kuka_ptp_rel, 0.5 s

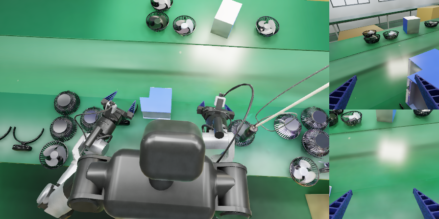R joints 6 -5 7 -145 7 77 -77, 392 -235 193, 82 -8 -56, -11 -99 -2, 103. L joints 16 39 -14 -117 32 -1 97, 409 205 174, 91 -39 -13, -40 -91 -8, 103. Camera -35 -11 1271, 34 1 -94, 6 -100 0

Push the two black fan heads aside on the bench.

R: PTP_REL {A1 8.50, A2 -0.45, A3 9.95, A4 -0.28, A5 15.88, A6 -2.01, A7 15.12}
L: PTP_REL {A1 -11.28, A2 20.26, A3 -16.16, A4 10.81, A5 0.73, A6 -17.45, A7 -9.98}
